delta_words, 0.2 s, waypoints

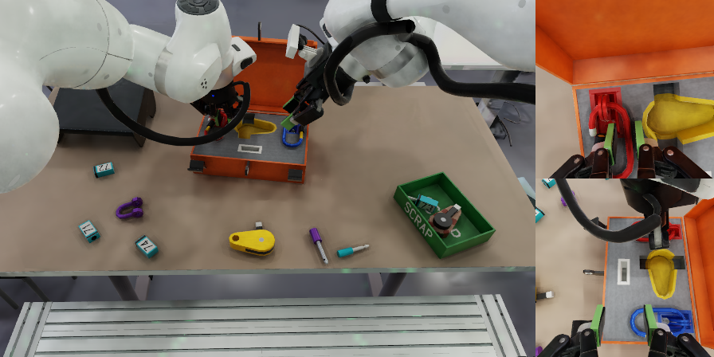R 52 550 661, -61 79 5, 9 0 100, 43. L -94 637 746, 4 96 27, 99 -1 -11, 19. Camera 713, 1 75 66, 100 -2 0

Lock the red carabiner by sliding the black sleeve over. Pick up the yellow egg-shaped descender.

R left 14 down 14 near 32 tipright 4 open 1 L left 7 up 17 near 2 tipaway 0 open 1
